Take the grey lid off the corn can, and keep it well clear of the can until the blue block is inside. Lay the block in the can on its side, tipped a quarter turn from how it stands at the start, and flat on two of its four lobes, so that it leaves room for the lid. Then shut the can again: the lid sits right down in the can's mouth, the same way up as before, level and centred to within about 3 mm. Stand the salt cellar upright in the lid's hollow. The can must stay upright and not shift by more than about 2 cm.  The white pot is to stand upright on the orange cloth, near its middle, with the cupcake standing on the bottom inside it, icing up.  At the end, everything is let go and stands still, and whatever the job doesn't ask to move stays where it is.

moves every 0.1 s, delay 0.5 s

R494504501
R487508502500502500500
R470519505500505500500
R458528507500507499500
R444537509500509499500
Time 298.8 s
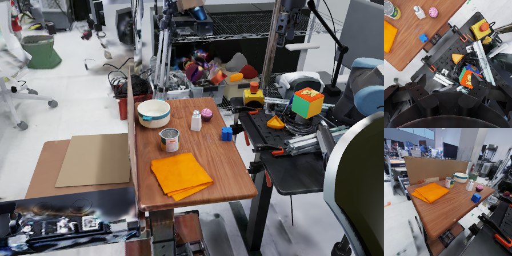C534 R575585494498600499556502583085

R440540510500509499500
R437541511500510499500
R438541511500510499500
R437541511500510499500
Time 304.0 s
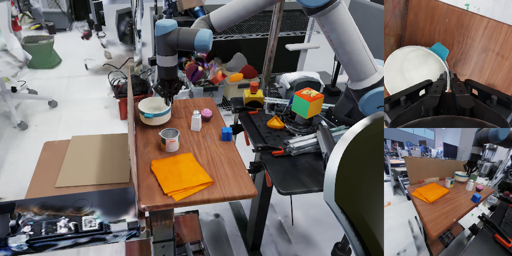C534 R479650513501600500589499546005

R518494427500474501495
R518494427500474501495
R518494427500474501495
R517497427500474500495
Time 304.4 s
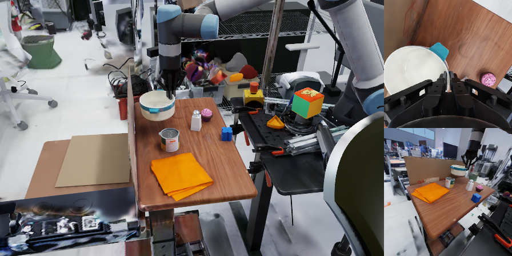C534 R483637497501600500578500563005

R518502428500475500495
R514518442500480500495
R511532456500485501495
R505540478500492501495
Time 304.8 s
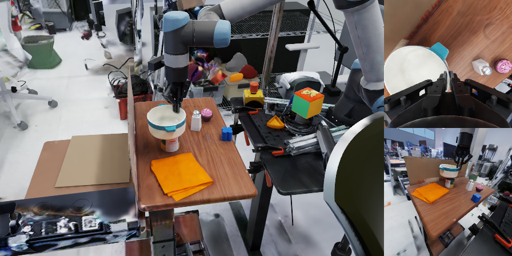C534 R490636471500600500554500584005

R503539489500496500495
R501528498
R501520499
R501510499
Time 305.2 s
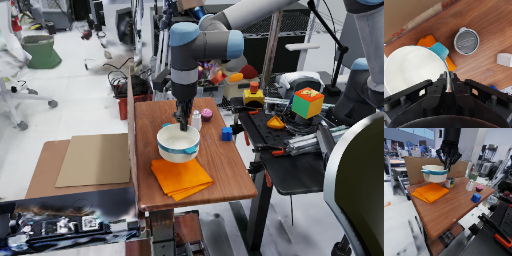C534 R496639447500600500528500596005

R501508499
R501504499
R501503500
R501501500500500500525
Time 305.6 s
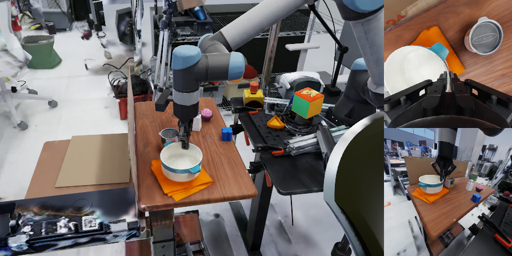C534 R497651443500600500523500597005

R501501499500500500525
R500500499500500500525
R500500499500500500513
hold
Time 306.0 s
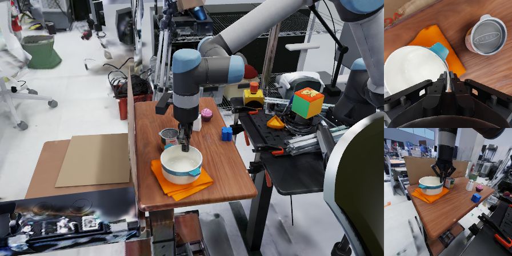C534 R497653443500600500523500597005

hold
hold
R500493500
R500485500
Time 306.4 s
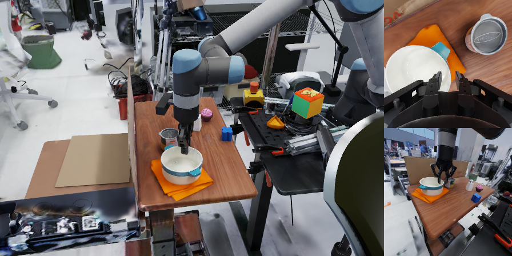C534 R497653443500600500523500597029

R502470506500499500500
R503459512500497500500
R509464533500493501540
R514476549500489501540
R519494565500485501540
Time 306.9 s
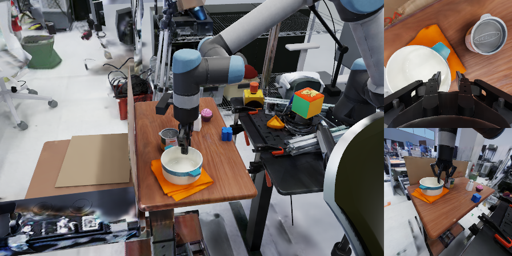C534 R497652443500600500523500597030

R520503568500484500540
R521510571500484500530
R522511571500485501519
R522511571500484501507
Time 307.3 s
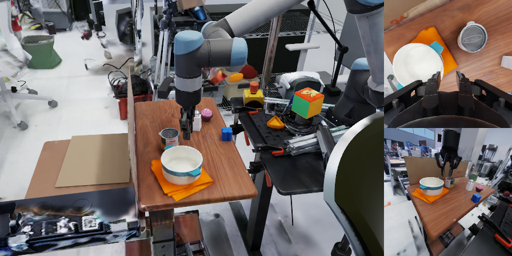C534 R499641450501600500517500598037

R522512571500484501500
R520511566500485500500
R518510560500487500500
R513506543500490500500
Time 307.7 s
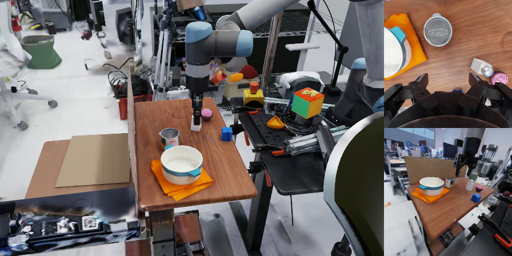C534 R506643474501600500498500600081

R509503529500493501500
R504500513501497501500
R501499506
R500498501
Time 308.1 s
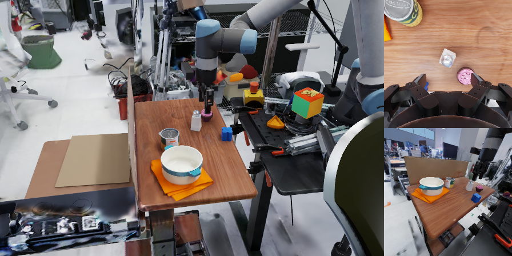C534 R514648499500600500479500598084

hold
hold
hold
hold
